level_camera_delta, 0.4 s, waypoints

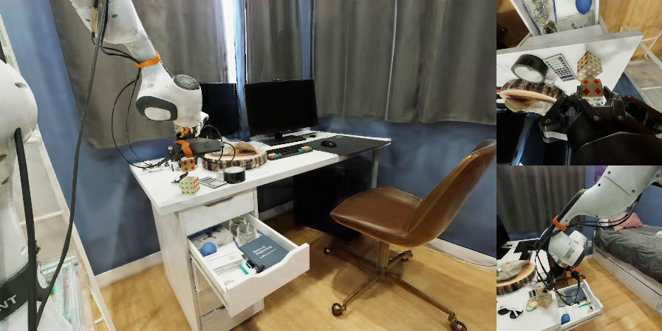R -246 236 882, -23 81 53, -91 0 -40, 53. Camera 357, -2 28 96, 100 7 0

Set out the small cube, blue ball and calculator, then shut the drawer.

R500501501499501501459
